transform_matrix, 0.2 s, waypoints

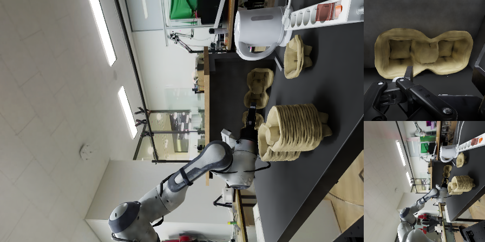R 696 20 91, 92 -32 -24, -30 -95 13, 82. Camera -30 -588 298, 73 68 11, 7 9 -99
matrix: 0.274 -0.296 0.915 0.696 0.051 -0.946 -0.321 0.020 0.960 0.134 -0.244 0.091; gripper: 0.082

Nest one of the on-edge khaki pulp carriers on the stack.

matrix: 0.321 -0.264 0.910 0.689 0.011 -0.959 -0.282 0.031 0.947 0.101 -0.305 0.076
